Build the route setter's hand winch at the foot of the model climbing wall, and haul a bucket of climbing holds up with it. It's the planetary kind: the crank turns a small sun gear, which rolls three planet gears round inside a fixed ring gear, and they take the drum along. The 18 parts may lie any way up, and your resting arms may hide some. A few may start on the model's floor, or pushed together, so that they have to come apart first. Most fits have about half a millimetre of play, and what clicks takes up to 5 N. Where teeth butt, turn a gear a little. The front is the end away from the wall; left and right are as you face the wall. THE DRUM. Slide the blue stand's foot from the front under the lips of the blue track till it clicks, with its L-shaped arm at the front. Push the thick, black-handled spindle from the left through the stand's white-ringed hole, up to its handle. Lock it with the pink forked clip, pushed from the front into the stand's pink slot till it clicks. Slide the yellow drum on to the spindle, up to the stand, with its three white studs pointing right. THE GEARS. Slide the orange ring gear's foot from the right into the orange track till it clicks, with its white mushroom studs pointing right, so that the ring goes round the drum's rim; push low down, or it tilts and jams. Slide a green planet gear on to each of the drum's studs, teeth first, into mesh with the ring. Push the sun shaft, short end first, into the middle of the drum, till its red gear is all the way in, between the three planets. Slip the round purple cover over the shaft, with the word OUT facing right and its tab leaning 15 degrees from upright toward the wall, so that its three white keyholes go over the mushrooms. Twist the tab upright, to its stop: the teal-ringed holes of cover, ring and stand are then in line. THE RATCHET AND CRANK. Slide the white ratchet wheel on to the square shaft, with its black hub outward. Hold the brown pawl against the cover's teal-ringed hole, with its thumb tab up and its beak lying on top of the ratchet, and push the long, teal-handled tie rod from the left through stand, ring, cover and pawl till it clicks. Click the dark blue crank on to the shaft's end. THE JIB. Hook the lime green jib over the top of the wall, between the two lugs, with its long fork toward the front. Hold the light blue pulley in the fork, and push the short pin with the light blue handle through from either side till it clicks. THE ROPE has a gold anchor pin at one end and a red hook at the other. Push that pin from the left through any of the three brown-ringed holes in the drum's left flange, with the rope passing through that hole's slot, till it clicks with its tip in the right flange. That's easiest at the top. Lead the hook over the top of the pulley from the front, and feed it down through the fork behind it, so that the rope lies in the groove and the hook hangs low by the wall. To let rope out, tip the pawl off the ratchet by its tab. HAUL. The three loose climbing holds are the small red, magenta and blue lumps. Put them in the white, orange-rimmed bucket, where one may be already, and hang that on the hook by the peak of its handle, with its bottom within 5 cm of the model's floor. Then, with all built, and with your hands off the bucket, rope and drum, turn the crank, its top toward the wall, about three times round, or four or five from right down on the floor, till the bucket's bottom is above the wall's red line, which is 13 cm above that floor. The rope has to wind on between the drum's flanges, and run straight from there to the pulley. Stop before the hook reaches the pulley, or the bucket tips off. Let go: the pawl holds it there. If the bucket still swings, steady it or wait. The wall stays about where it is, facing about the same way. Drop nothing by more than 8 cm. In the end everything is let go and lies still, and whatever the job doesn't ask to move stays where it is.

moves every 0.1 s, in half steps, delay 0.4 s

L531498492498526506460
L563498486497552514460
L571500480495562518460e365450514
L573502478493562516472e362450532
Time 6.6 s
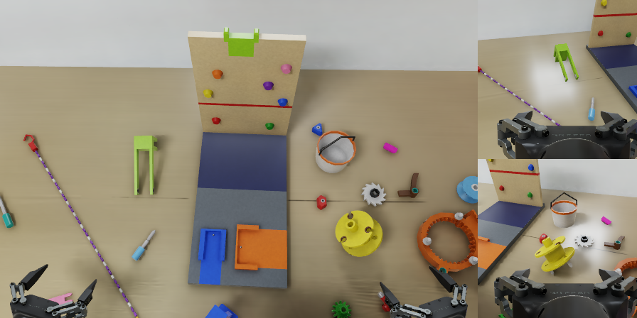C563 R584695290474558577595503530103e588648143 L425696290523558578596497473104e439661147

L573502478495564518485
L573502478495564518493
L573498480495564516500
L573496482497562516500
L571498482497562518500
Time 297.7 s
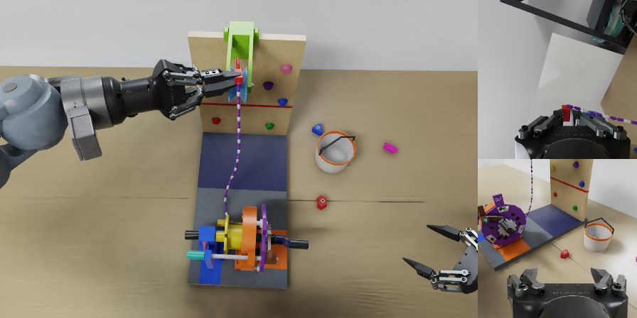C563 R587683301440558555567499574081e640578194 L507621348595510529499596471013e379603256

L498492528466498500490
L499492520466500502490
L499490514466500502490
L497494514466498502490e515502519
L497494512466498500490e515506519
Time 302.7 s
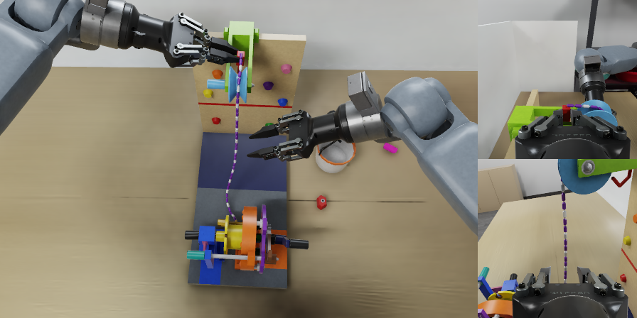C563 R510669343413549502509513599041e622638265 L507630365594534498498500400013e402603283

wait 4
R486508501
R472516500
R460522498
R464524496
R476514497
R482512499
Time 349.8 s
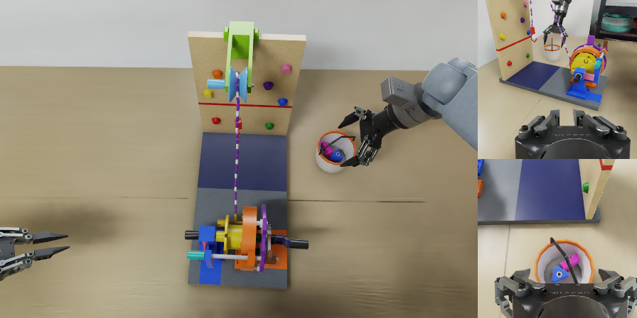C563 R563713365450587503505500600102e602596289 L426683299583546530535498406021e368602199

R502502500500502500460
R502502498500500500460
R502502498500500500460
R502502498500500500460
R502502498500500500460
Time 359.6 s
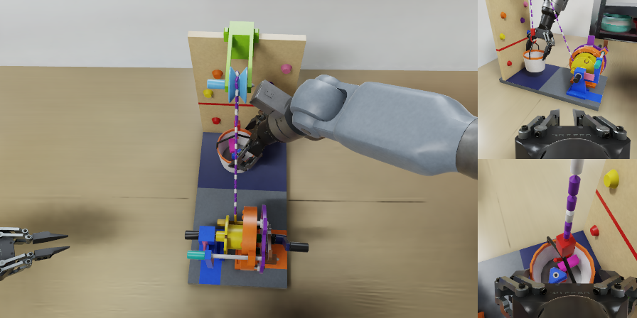C563 R503702360453586518536500593103e593589292 L426683299583546530535498406021e368602199

R573464486
R571458480500498502500
R549452459502492504460
R532450442502490506460
R526448407501484512460
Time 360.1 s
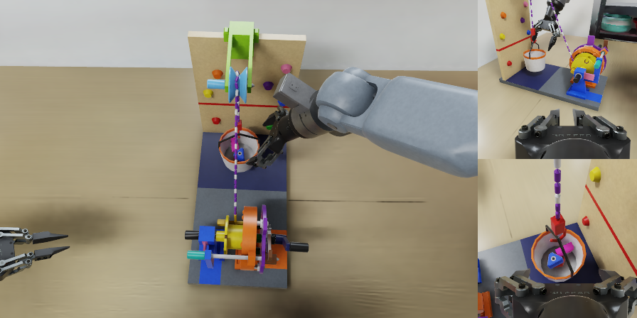C563 R514695358453586518536500593103e601583286 L426683299583546530535498406021e368602199

R537448388503482514461e598502404
R542460372501480514474e605524390
R536468368501478516485
R538484370503480516500
R540500368503480516500
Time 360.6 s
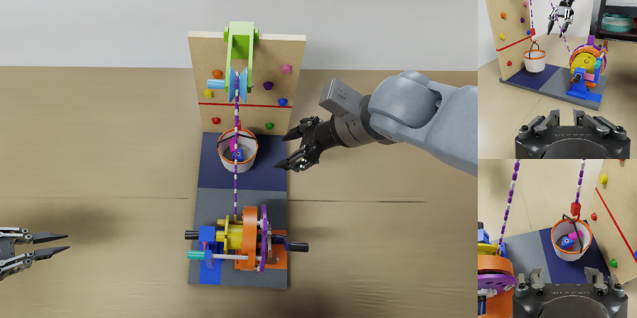C563 R526682344446583516528500596057e617577271 L426683299583546530535498406021e368602199

R538524370501480516500e561580379
R537542378501482516500e549588383
R518530427499490510500
R502510474
hold
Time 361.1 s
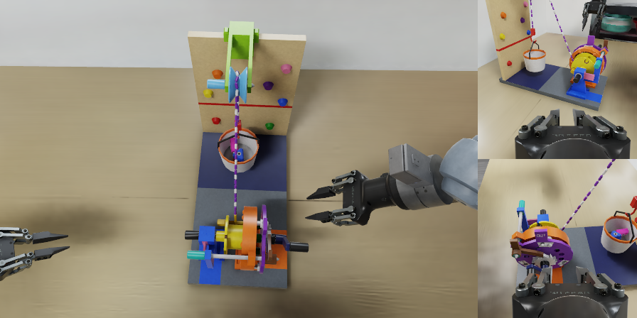C563 R538678311434574507510499600036e639586242 L426683299583546530535498406021e368602199

hold
hold
R486516499
R474526500
R478524495
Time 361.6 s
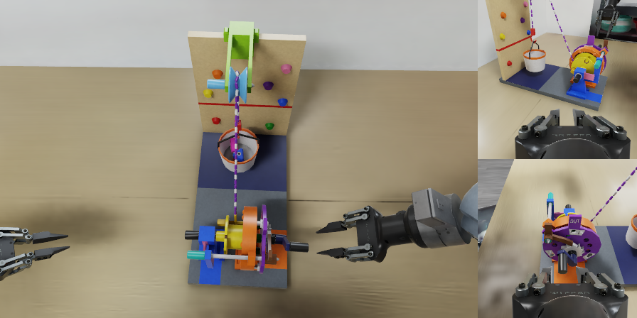C563 R542683299429571503504500600036e644596230 L426683299583546530535498406021e368602199

R482520495
R482520499
R482520497
R490514497
R494510498
R492510500
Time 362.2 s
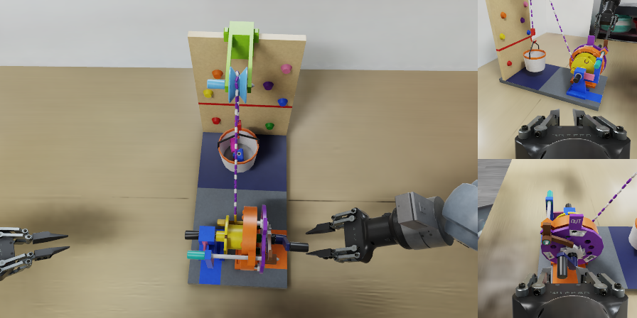C563 R537687300429571503503499600036e643594235 L426683299583546530535498406021e368602199

R492512500
R492510500
R492510500
R492510502
R496506500500500500464
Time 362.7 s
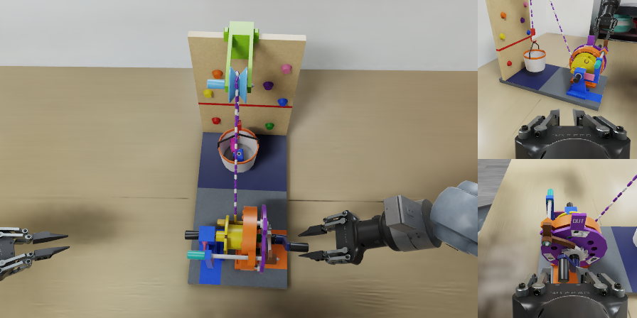C563 R534690300429571503503499600036e641593240 L426683299583546530535498406021e368602199

R500502502500500500464
R502502502500500500475
R502502502500500500485
R502502500500500500485
R502502500500500500485
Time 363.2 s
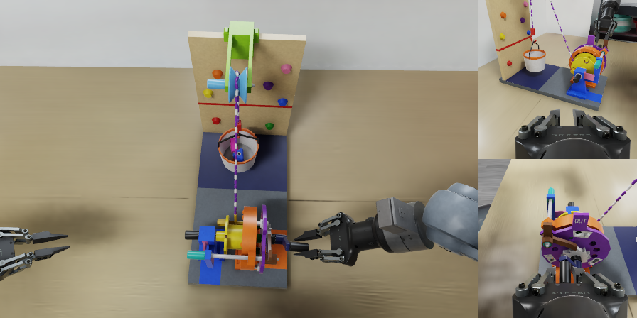C563 R532692299429571502503499600021e641593242 L426683299583546530535498406021e368602199

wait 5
R501496512
R501490522
R499490542
R501492558
R504506562
R505520556
R503536546e482520541
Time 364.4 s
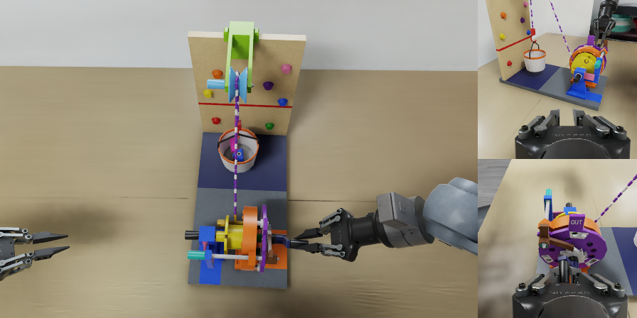C563 R532691303429570502502500600016e639593245 L426683299583546530535498406021e368602199

R504546540e484526539
R503554524
R501558514
R500558498
R501558486
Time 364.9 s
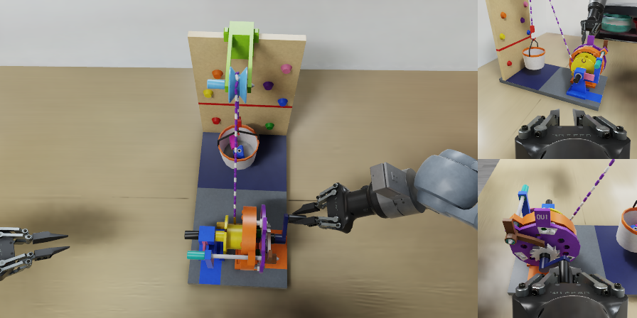C563 R532695316429570503503499600016e635593255 L426683299583546530535498406021e368602199

R500552470e504530496
R500546460e511530489
R501532452
R499524444
R500510438
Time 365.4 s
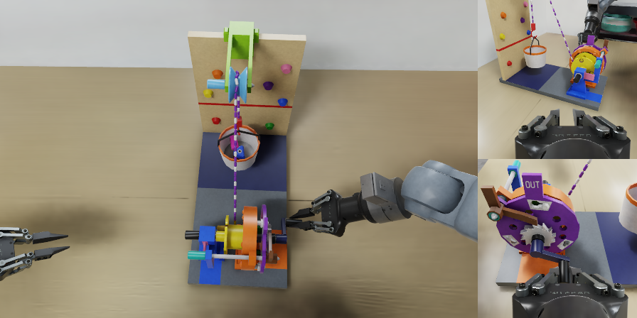C563 R532709316429570503502499600016e632598261 L426683299583546530535498406021e368602199

R500498434
R500480440e527502446
R499470444e528502440
R497458458
R496448468
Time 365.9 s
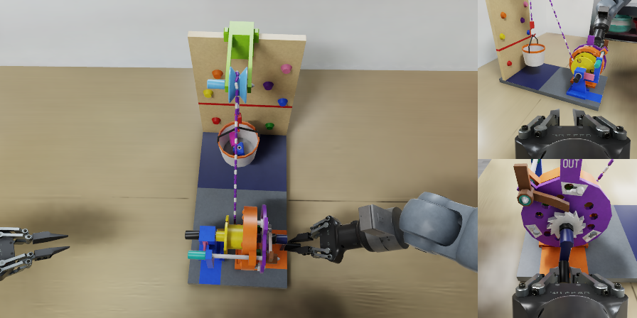C563 R532714304429570503503498600016e636602255 L426683299583546530535498406021e368602199

R495440484
R494436498
R495440518
R496444530
R497454544e498502506
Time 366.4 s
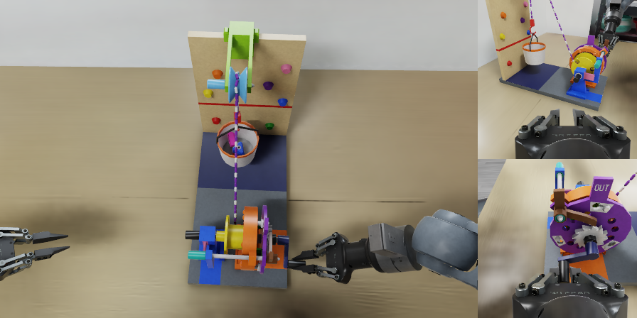C563 R533705294429571503503500600016e641601242 L426683299583546530535498406021e368602199

R501464554e495502518
R501482558
R502494562
R504512562
R505526554
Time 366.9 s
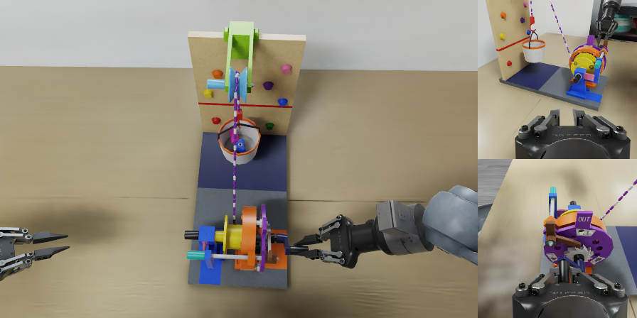C563 R532691301429570502502500600016e642600241 L426683299583546530535498406021e368602199

R503538544
R502546536e484524537
R501554522e486530529
R499558512
R500558496
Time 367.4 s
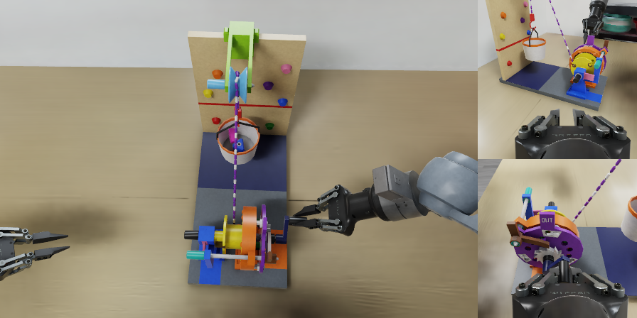C563 R532693314429570503503499600016e638600250 L426683299583546530535498406021e368602199

R499558484
R500550470
R498544462
R499530452e514520473
R499522442e518518463
